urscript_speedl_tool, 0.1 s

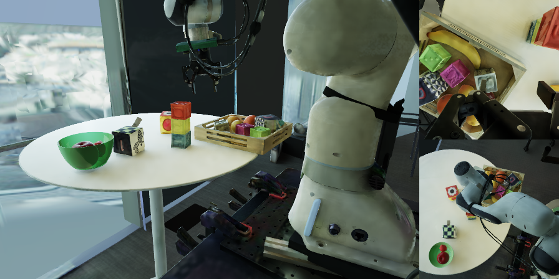R -21 132 978, 12 99 -3, -98 12 14, 73. Camera 325, 0 31 95, 100 0 0

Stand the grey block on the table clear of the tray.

speedl(in_tool([-0.067, -0.060, 0.156, 0.16, -0.06, -0.19]), a=5)
rq_move(44)
